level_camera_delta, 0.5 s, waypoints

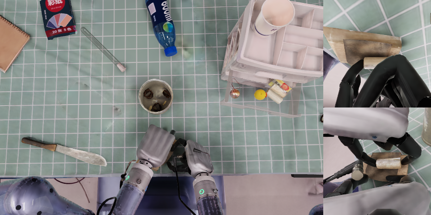R 13 769 -70, -82 57 0, 28 39 88, 35, tips 1 94 120, -12 124 145, -13 78 80, -33 85 79, -50 86 72. L -11 767 -37, 33 93 -17, 46 0 89, 49, tips 17 89 125, 35 131 145, 29 86 80, 43 86 70, 61 88 61. Camera 801, -2 99 11, 100 2 0

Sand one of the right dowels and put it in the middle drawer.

R503503497498500499508i500500500 L481501513500500500451t500500501i500500500l500500500
